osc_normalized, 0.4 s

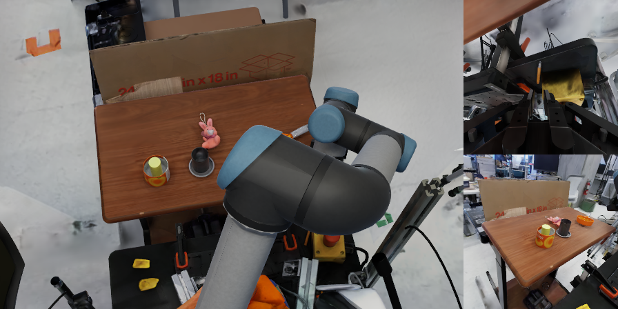R 412 -188 46, -65 26 -72, -38 -93 0, 15. Camera -124 81 1364, 48 -6 -88, -13 -99 0

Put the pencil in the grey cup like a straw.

[-0.005, 0.001, -0.021, 0.000, 0.000, 0.000, 0.66]
